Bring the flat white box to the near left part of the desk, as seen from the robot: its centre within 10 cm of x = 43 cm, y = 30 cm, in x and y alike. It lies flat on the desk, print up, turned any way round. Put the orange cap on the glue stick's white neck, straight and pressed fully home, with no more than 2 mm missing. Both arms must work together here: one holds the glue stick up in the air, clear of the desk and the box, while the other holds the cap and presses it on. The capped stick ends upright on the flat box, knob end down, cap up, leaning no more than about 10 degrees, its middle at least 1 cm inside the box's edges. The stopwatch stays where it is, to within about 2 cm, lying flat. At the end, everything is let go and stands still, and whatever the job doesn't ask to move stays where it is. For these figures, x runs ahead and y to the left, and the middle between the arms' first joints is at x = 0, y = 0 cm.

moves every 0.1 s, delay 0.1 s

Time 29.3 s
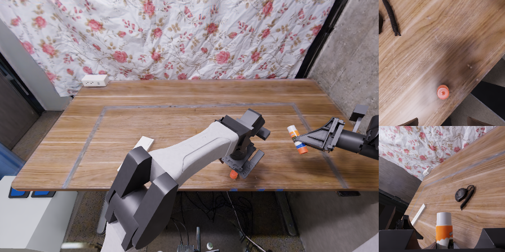C546 R586617351427521565555574539024 L534641336531591528570499428073

L501501502
L502501502
L504507503
L506513506
L510522510
L512528512
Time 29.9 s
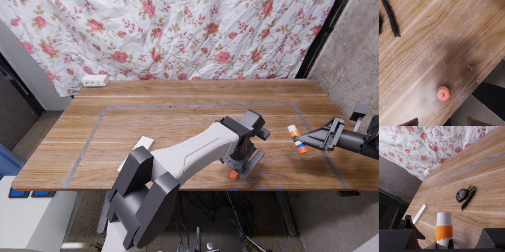C546 R586617351427521565555574539024 L535644337531591528570499428073

L513527513
L514522514
L514511513503500497500
L513505512504500496500
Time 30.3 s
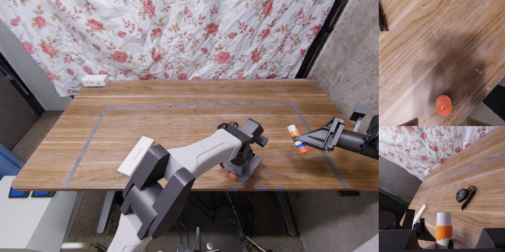C546 R586617350427521565555574539024 L537655338529592526570499428073

L510501510504500496500
L508501509503500497500
L506503507502500498500
L505504505
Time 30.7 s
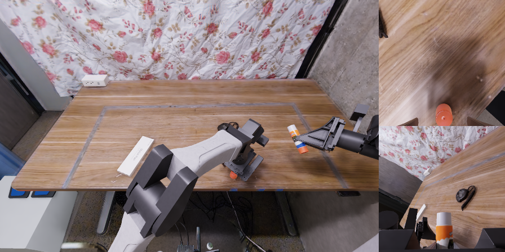C546 R586617350427521565555574539024 L538655340531591528570499428073

L505503505
L505501505
L506500505
L506499505502500498500
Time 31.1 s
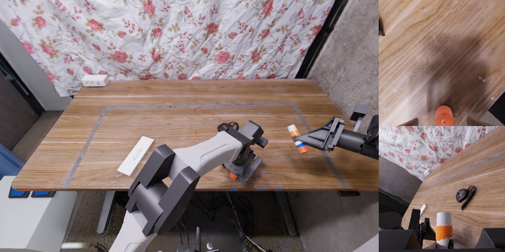C546 R586617350427521565555574539024 L538657340530591527570499428073

L506500505
L505501505
L505501505
L505500505
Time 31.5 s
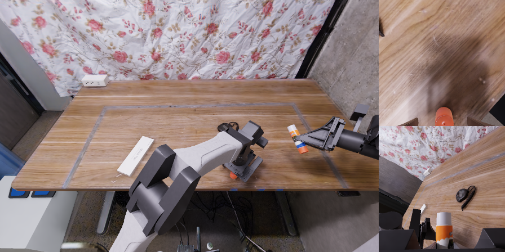C546 R586617350427521565555574539024 L539658340530591528570499428073

L505499505
L505499505
L504499505
L504498505
L504498504
L504498504
L504498504
L504498504
L504498504
L504499504
L504499504
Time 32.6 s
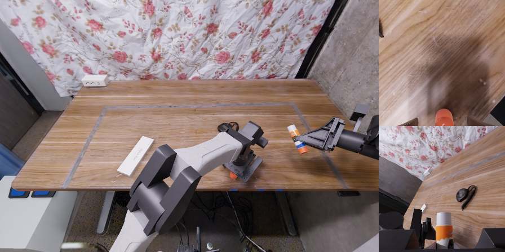C546 R586617350427521565555574539023 L539658341531591528570499428073

L503499503
L502499502
L502499501
L502499501
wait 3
L500500501501500500460
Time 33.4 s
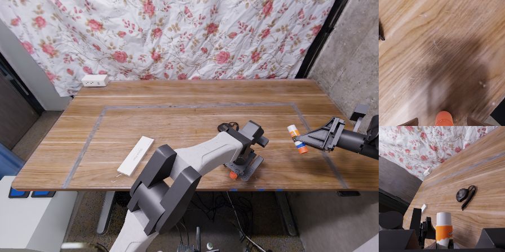C546 R586617350427521565555574539023 L540658341531591529570499428073

L500500501500500500460
L500500500500500500460
L500500500500500500461
L499501499500501500475
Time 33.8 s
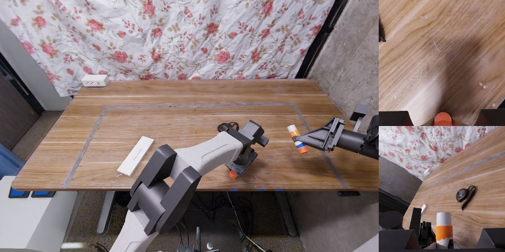C546 R586617350427521565555574539023 L540657342531590529570499428024

L499501499500500500477
L499501499500500500477
L499501498499501500477
L498501498
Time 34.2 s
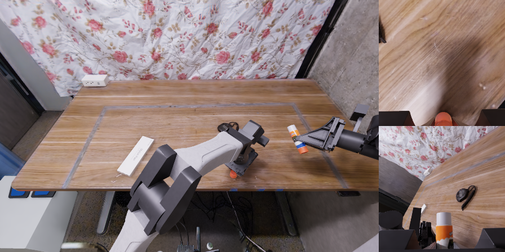C546 R586617350427521565555574539023 L540657342532590530570499428023

L498501498
L499501497
L499501497
L499501497
L499501497
L499501497
L499501497
L499492497
L498483497
L492472497496499499490
L485464497493498499490
R487501501500496500490 L468465496485494496490
R474501502500492500490 L454467496479491493490
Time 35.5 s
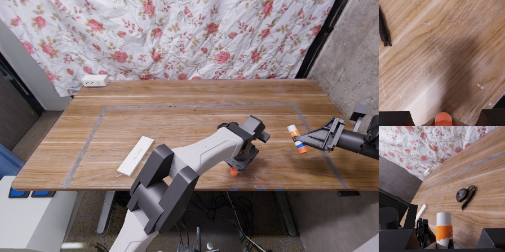C546 R586617350426521564555574539023 L539652344532590528571496429023

R453501501500486500490 L443468491473488490490
R438502499500482500490 L441463486470486486490
R431502495500480500490 L448455479470486482490
R429502490499479500490 L455452473470486480490
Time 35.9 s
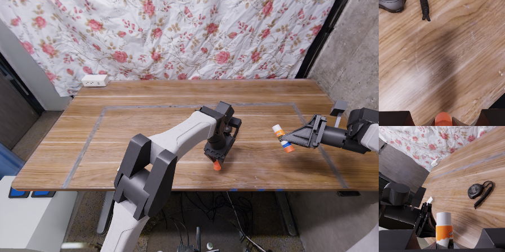C546 R568617351416521550548573549023 L519648348537592511580474446023

R431503484498479501490 L460451468470486478490
R432505480498479501490 L463451466470485477490
R433505475498479501490 L466449466470484476490
R434505472498479501490 L468445469472483475490
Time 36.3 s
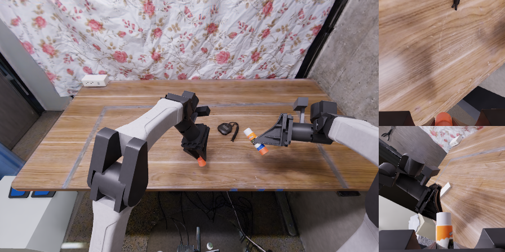C546 R545617346406521528534573559023 L505639345554584496580448471023

R436505467497479500490 L471439472474482474490
R438505463497479500490 L473436474475482473490
R443506459497479500490 L474433477477481472490
R446506457497480500490 L476433478478481472490
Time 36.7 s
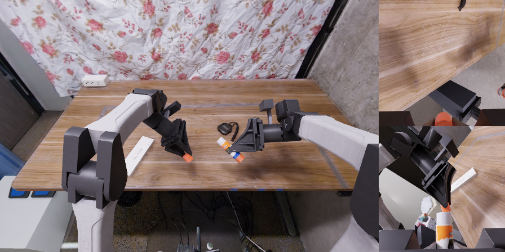C546 R523617336402521504518573566023 L493628343572569493569427501023

R457505462497483500490 L483438478481483474490
R465504468498487500490 L490443480484485476490
R479503480498492500490 L502455480489490482490
R487502489498496500490 L509465481493494486490
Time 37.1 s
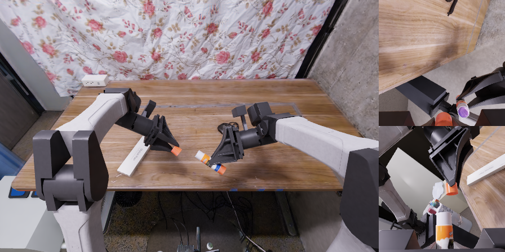C546 R510617326403521487507573568023 L486617340585552497551417524023

R493502497 L512473483496497490490
R494502500 L512479487499498493490
R494502501 L511482490501499495490
R495502501 L510483491502500496490
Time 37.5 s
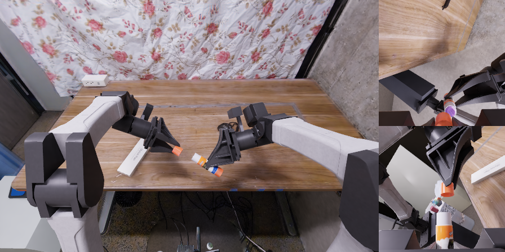C546 R509617325403521485506574567023 L488615338588547497546417531023

R496502501 L508483492503500496490
R497503501 L507483491503500496490
R497503501 L506484491503500496490
R497503501 L506483491503500497490
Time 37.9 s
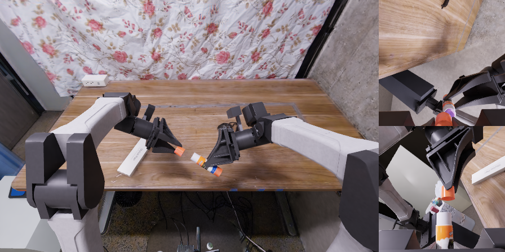C546 R509617325403521485506574567023 L489615338588547497546416531023

R497503501 L506483491503500497490
R497503500 L505483491503500497490
R497503501 L504484491503500497490
R497503500 L504484491503500497490
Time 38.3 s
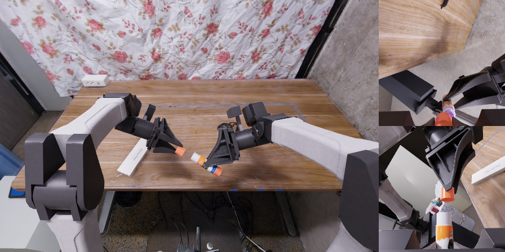C546 R509617325403521486506574567023 L490614338588547497546416530023

R497503500 L504484491502500497490
R497503500 L504484491502500497490
R497503500 L504483491502500497490
R497503500 L504483491503500497490
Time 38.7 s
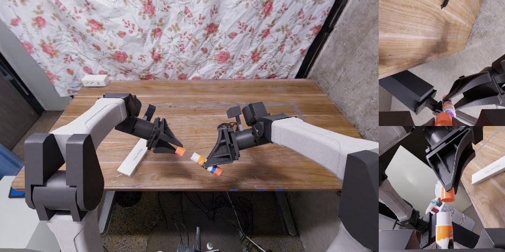C546 R508617325403521486506574567023 L490615338588547497545416531023

R498503500 L504483491503500497490
R499504500 L504484491503501497490
R499504500 L504484491503501497490
R499504500 L504484491503501497490
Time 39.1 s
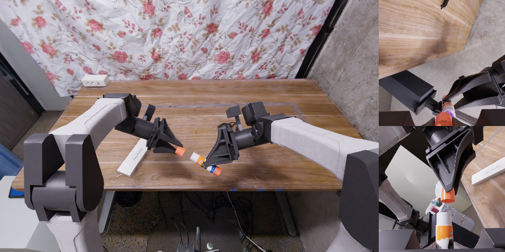C546 R508617326403521485506574567023 L490615338588547498545416531023

R499504500 L504484491502501497490
R499504500 L504484491502501497490
R499504500 L503484491502501497490
R499504499 L503484491503501497490
R499503499 L503484491502500497490
R499502500 L504484491502500497490
